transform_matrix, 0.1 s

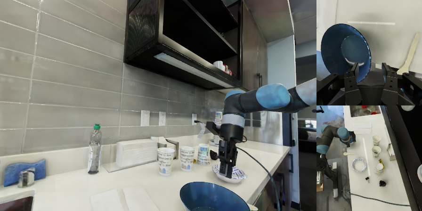R 333 141 113, -7 38 -92, 16 -91 -39, 45. Camera 104 584 288, 82 -56 8, -57 -82 5
matrix: 0.984 0.162 -0.071 0.333 0.177 -0.907 0.381 0.141 -0.003 -0.388 -0.922 0.113; gripper: 0.045

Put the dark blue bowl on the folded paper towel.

matrix: 0.984 0.164 -0.068 0.333 0.177 -0.908 0.379 0.154 0.001 -0.385 -0.923 0.078
